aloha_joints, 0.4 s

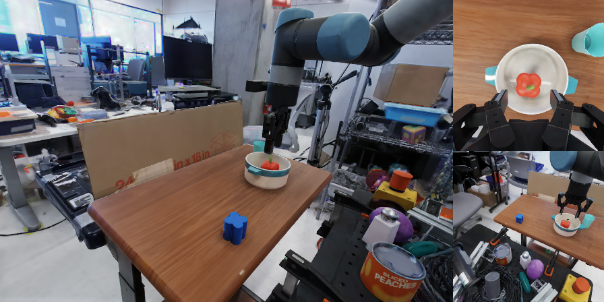R joints -201 -63 101 -128 -90 -31, 612 -95 111, 1 0 -100, 17 -99 1, 57. Camera 354 406 300, 59 -71 -37, -75 -66 8
[-3.514, -1.097, 1.758, -2.237, -1.571, -0.542, 0.67]

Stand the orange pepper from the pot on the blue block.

[-3.514, -1.078, 1.767, -2.263, -1.571, -0.519, 0.67]
